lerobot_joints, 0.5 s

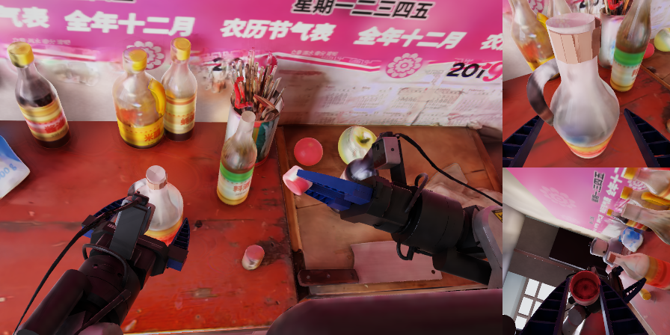R joints -2 -14 5 -107 73 -63 76, 332 23 272, 32 94 13, 33 2 -94, 37. L joints 24 40 -7 -120 54 15 118, 365 233 107, 84 -37 -41, -40 -91 0, 102. Camera 9 218 825, 52 -19 -83, -10 -98 16
{"right_j1.pos": -1.7, "right_j2.pos": -13.8, "right_j3.pos": 5.2, "right_j4.pos": -107.4, "right_j5.pos": 72.8, "right_j6.pos": -62.9, "right_j7.pos": 75.9, "right_grip.pos": 36, "left_j1.pos": 24.3, "left_j2.pos": 39.6, "left_j3.pos": -7.2, "left_j4.pos": -119.9, "left_j5.pos": 54.2, "left_j6.pos": 15.5, "left_j7.pos": 117.7, "left_grip.pos": 99}

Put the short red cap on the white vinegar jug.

{"right_j1.pos": -4.4, "right_j2.pos": -13.2, "right_j3.pos": 6.3, "right_j4.pos": -106.5, "right_j5.pos": 70.2, "right_j6.pos": -64.5, "right_j7.pos": 77.9, "right_grip.pos": 0, "left_j1.pos": 24.3, "left_j2.pos": 39.6, "left_j3.pos": -7.2, "left_j4.pos": -119.9, "left_j5.pos": 54.2, "left_j6.pos": 15.5, "left_j7.pos": 117.7, "left_grip.pos": 100}
